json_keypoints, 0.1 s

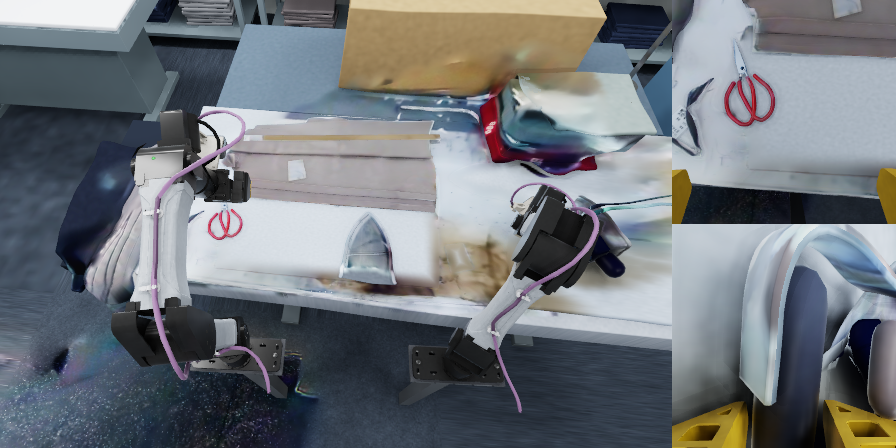R 348 -547 28, 27 -70 -66, 27 -60 75, 33. L 286 285 271, 46 0 -89, 0 -100 0, 92. Camera -164 12 926, 50 3 -87, 5 -100 0
{"right": {"points": [315.0, -462.1, 107.1, 340.6, -530.8, 8.5, 354.9, -562.5, 48.5]}, "left": {"points": [230.9, 285.2, 377.8, 286.3, 229.3, 271.3, 286.0, 341.3, 271.3]}}

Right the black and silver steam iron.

{"right": {"points": [315.5, -464.7, 114.2, 344.2, -540.5, 25.2, 349.7, -553.0, 39.8]}, "left": {"points": [231.0, 285.2, 377.7, 286.2, 228.7, 271.1, 286.1, 341.7, 271.1]}}
